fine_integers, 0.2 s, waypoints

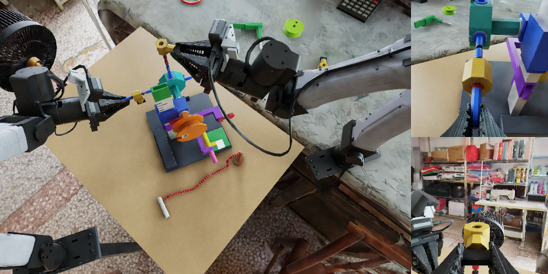R 270 -36 293, 59 78 21, 80 -61 1, 21. L 284 119 154, 6 -95 -32, -100 -7 2, 7. Camera -83 15 709, 36 -10 -93, -32 -95 -2
26974,-3629,29335,-14624,-7386,-18142,2080,28417,11886,15412,15036,-13884,10628,745

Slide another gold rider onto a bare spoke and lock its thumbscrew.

26908,-3601,28654,-14572,-7386,-18156,868,28436,11894,15401,15065,-13882,10633,468
